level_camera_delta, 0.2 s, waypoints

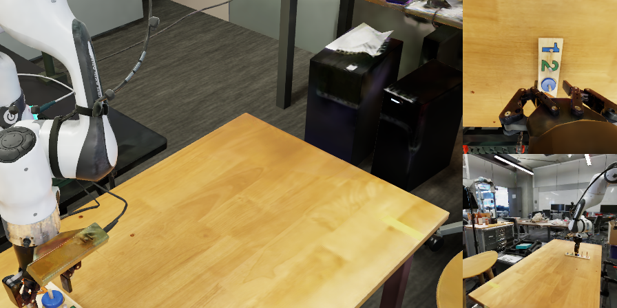R -326 872 764, 0 100 0, -65 0 -76, 63. Camera 898, 0 58 81, 100 0 0

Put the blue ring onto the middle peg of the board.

R500452505501500500501
